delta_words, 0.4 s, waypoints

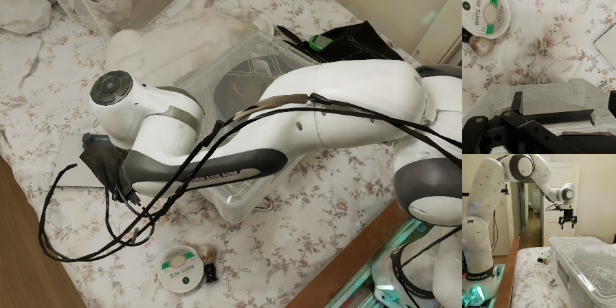R -188 764 331, 0 100 1, -72 -1 70, 87. Camera 1069, 0 89 45, 100 1 0

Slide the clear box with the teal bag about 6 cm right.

R left 4 up 1 near 1 tipnear 1 open 1
